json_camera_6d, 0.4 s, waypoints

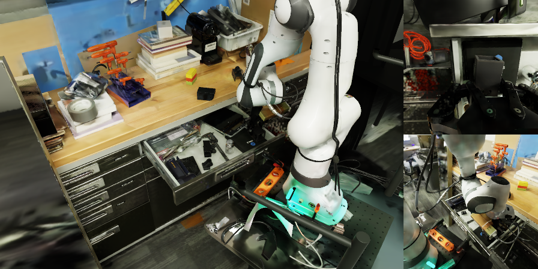R 244 -16 1378, 0 76 65, -85 35 -39, 44. Camera 1162, 0 -75 -66
{"arm": {"position": [0.244, -0.016, 1.378], "rotation": [0.524, 0.556, -0.645, -0.852, 0.346, -0.394], "gripper": 0.044}}

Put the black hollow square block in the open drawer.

{"arm": {"position": [0.245, -0.012, 1.389], "rotation": [0.548, 0.546, -0.633, -0.836, 0.361, -0.412], "gripper": 0.005}}
